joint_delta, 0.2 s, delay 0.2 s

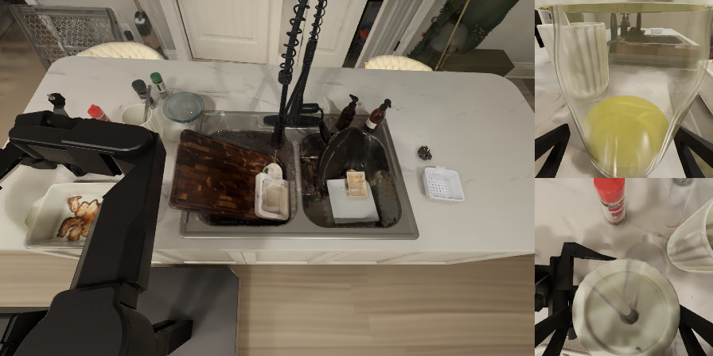R joints -77 -10 89 -72 -79 -67 61, 626 151 167, 42 11 -90, 25 -97 0, 99. L joints 47 -32 -49 42 8 -67 41, 631 176 59, 21 -97 -15, -98 -21 -1, 99. Torso joints 15. Base. Camera 190 -409 792, 44 -3 -90, 0 -100 4

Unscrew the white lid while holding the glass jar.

R500498499513500507499501 L499505501500503501494501 B500500500
